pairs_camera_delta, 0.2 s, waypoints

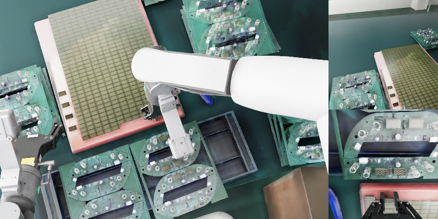R -9 14 997, 0 31 95, -95 31 -10, 17. L -265 35 852, -9 -59 80, 99 -11 3, 70. Camera 992, 0 -31 -95

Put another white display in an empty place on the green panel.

R: position x=+0 y=-4 z=-7 rotation rx=+0.0 ry=+0.0 rz=+0.1 grip=-2
